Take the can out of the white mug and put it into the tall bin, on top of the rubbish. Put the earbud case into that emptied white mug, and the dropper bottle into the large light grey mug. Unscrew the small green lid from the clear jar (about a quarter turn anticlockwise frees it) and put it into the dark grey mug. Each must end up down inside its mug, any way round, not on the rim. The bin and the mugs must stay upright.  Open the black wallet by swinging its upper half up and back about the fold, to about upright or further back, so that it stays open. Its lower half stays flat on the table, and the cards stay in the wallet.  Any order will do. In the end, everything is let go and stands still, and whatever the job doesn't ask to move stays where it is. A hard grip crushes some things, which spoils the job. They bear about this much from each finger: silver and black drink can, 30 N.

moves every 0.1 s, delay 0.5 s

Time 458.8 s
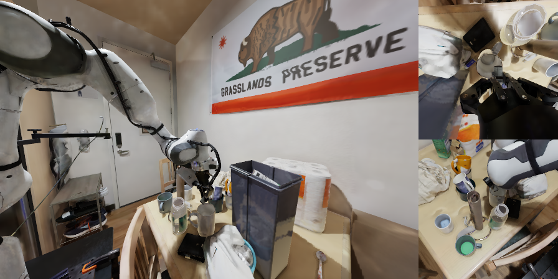C507 R495596388509599512439496579025e410467321

R504494491500498496490
R503493494499498497490
R503492496499498498490
R503492498499498498490
R503492498499498498490
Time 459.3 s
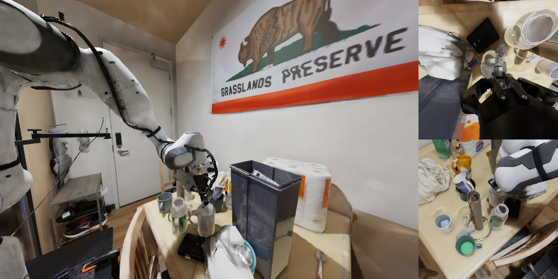C507 R495598383513598514439497579025e409466320

R503492498499498498490
R503493498
R502495498
R500498499
hold
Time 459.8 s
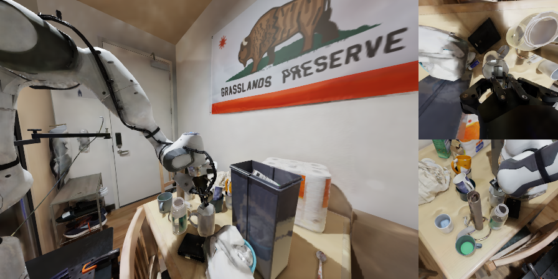C507 R495598382514598514439498579025e409466319

hold
hold
hold
hold
hold
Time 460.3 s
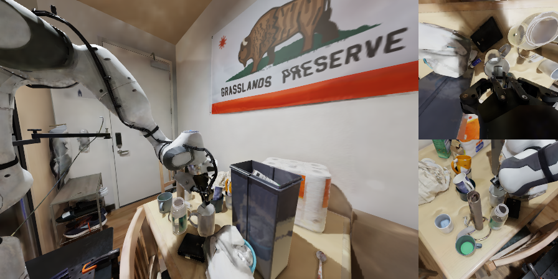C507 R496596382516598514437499578025e408465319

hold
hold
R500510501
R499519501
R499526502
R501531503
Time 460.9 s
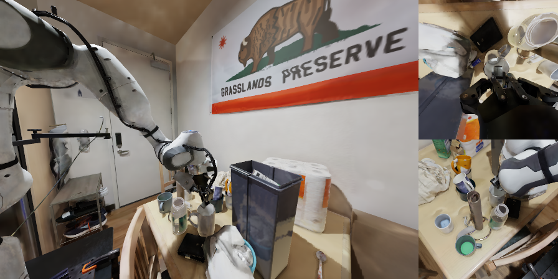C507 R496596382516598514437499578025e408466319

R504531504
R505528504
R506524504
R506517504
R506514504
R506512504
R506513504
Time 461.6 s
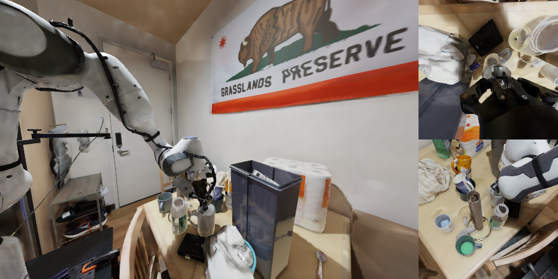C507 R494604381514598512437499578025e412467321

R506514504
R506515504
R506513504
R506510504
R506507504
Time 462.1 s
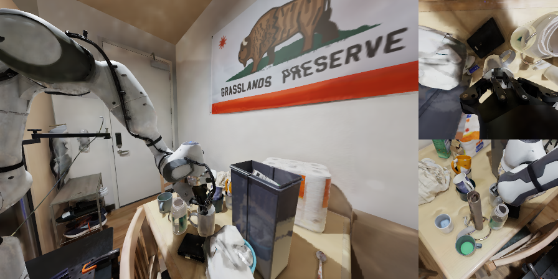C507 R494608381514598513437499578025e414469323

R506505504
R506505504
R506505504
R505504503
R504502503
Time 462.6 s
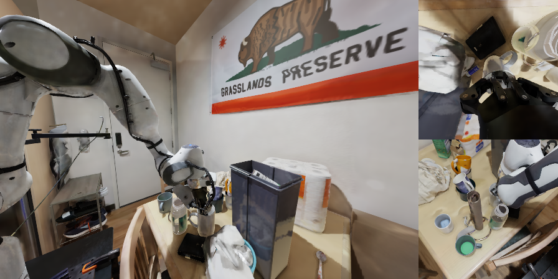C507 R494611381514598513437499578025e416471324

R502500502
hold
hold
hold
hold
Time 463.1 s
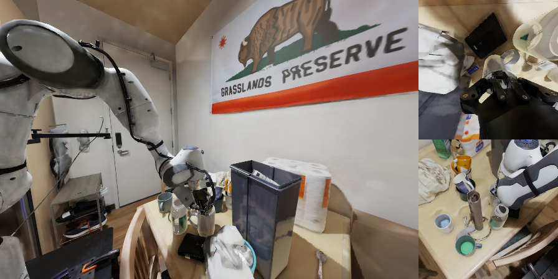C507 R495613382515598513437499578025e417471325

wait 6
R499499499500500500514
R499499499500500500508
R499499499500500500508
hold
hold
